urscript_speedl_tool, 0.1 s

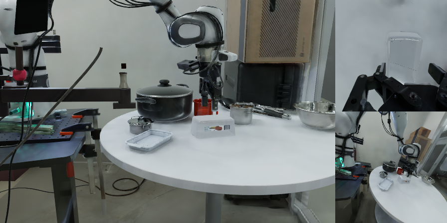R 147 254 1034, 1 100 -3, -26 3 97, 82. Camera 346, 0 25 97, 100 0 0

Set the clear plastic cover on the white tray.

speedl(in_tool([-0.022, -0.003, 0.019, -0.02, -0.01, 0.02]), a=5)
rq_move(0)
